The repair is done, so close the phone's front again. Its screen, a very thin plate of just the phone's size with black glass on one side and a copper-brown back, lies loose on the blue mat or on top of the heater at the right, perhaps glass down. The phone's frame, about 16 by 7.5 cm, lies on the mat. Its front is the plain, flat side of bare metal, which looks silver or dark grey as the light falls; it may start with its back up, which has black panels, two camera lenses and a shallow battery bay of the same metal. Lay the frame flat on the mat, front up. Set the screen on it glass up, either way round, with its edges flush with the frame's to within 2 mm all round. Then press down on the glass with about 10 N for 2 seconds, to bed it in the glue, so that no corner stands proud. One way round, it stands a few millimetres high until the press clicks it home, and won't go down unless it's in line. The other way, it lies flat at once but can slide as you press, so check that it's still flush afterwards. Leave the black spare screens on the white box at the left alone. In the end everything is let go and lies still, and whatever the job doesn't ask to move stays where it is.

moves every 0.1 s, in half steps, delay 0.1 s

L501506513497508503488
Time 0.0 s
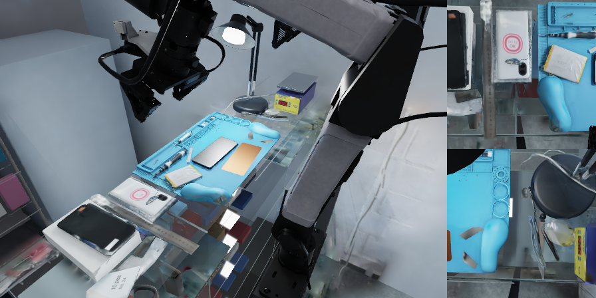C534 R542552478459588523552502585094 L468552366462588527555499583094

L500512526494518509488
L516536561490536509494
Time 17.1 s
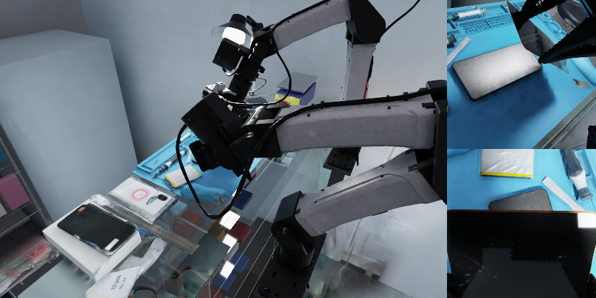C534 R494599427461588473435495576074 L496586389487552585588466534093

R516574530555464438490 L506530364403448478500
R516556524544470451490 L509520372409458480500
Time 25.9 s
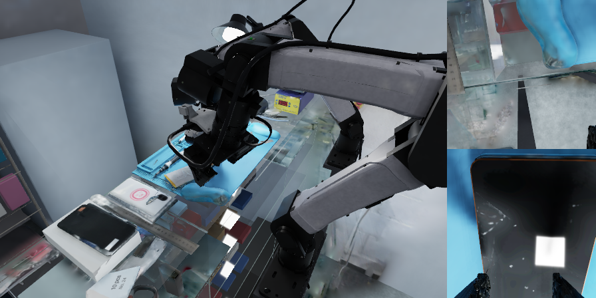C534 R491615427507600500418506557029 L493586361478596519567501574093

R518514525501496481481
R516528515501496481500
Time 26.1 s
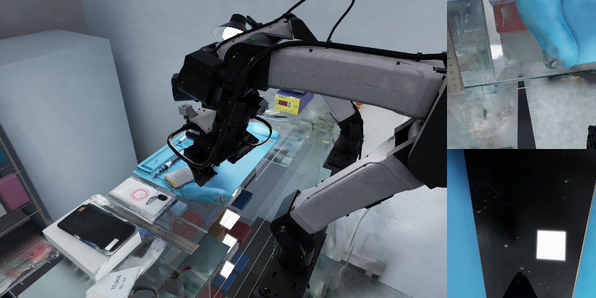C534 R492614429508600500419507558000 L493586361478596519567501574093

R513534510499496480500
R511534509500496483500
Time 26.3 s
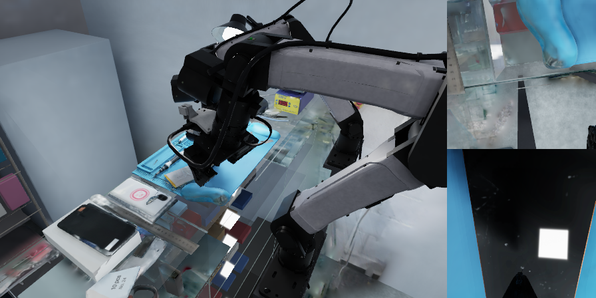C534 R492615430511599500419509557000 L493586361478596519567501574093

R511532509500496485500
R509524510499496487500
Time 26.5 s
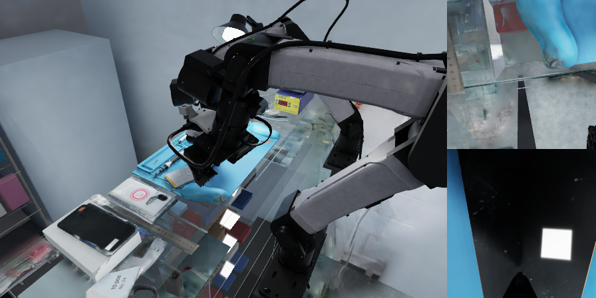C534 R492617430513599500419510557000 L493586361478596519567501574093

R509520510500496489500
R509516510500496489500
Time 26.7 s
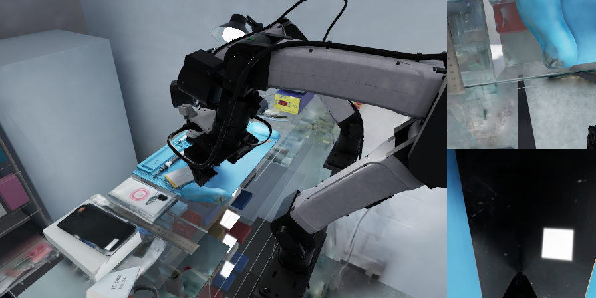C534 R493618430513599500419511557000 L493586361478596519567501574093

R510514508500496489500
R510514508500496489500
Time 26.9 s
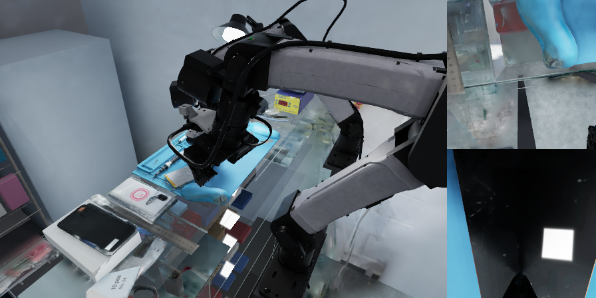C534 R493618430514599500419511557000 L493586361478596519567501574093

R510514508500496489500
R508512507499498491500
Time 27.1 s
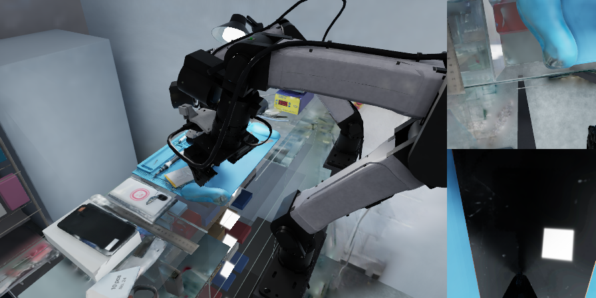C534 R493618430514599500418512557000 L493586361478596519567501574093

R509508506500498494500
R506500502
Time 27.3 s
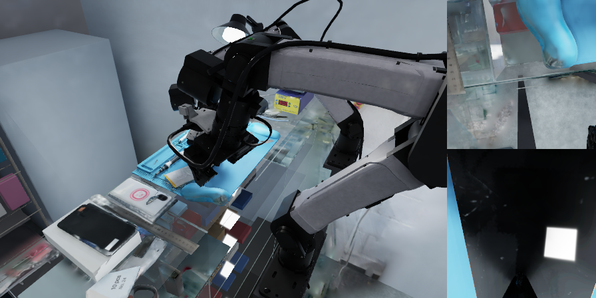C534 R493620431517599500418514556000 L493586361478596519567501574093

hold
hold
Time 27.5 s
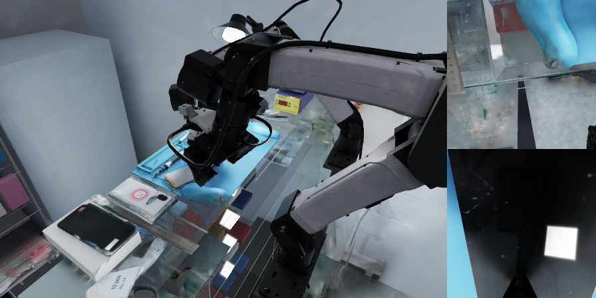C534 R494620431517598500418515556000 L493586361478596519567501574093

hold
hold
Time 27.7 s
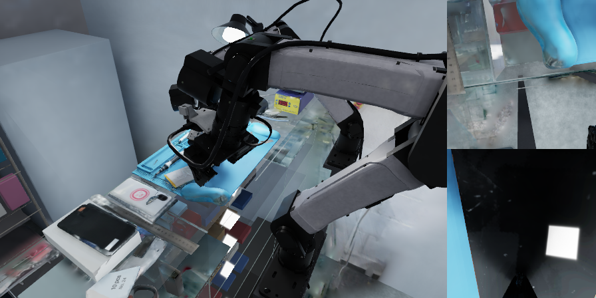C534 R494620431518598500418515556000 L493586361478596519567501574093

hold
R498510499501500498500
R500518500
R500530500500500496500
